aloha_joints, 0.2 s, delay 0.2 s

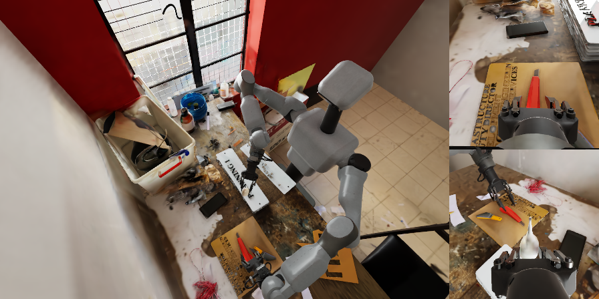R joints 62 42 -86 123 131 -30 32, 485 -4 176, 51 45 -73, 66 -75 0, 39. L joints 142 60 -78 -34 -69 -13 79, 640 238 54, -2 -60 -80, -100 3 0, 54. Camera 762 227 1193, -27 -44 -86, -85 53 0
[2.483, 1.052, -1.359, -0.599, -1.201, -0.234, 1.386, 0.61, 1.077, 0.726, -1.503, 2.142, 2.295, -0.517, 0.566, 0.43]

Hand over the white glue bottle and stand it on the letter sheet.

[2.377, 0.926, -1.426, -0.905, -1.274, -0.117, 1.251, 0.62, 1.078, 0.726, -1.503, 2.142, 2.295, -0.517, 0.566, 0.25]
